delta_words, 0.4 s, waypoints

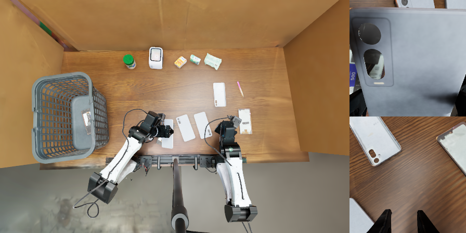R 292 888 90, 27 77 57, 85 8 -51, 24. L -55 891 45, 54 84 4, 84 -54 -8, 81. Camera 1019, 0 99 15, 100 0 0

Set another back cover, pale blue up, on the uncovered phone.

R right 36 down 14 away 4 tipnear 8 cw 20 tipleft 8 close 1 L left 1 down 10 away 3 tipaway 2 cw 4 tipleft 11 close 5
